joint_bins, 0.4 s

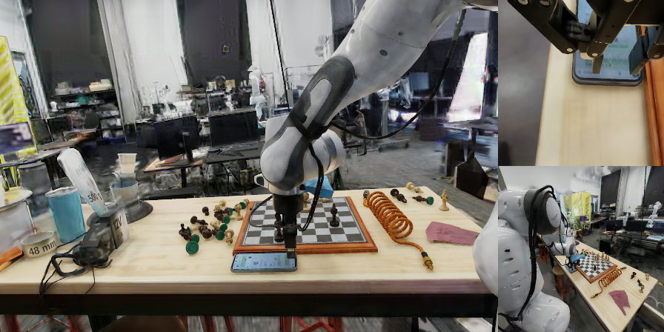R joints 12 -3 10 -144 -1 145 -45, 434 174 37, 3 0 -100, 92 -38 3, 33. Camera -217 432 441, 94 -25 -24, -28 -95 -10

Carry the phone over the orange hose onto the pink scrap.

125 126 124 122 130 130 121 97
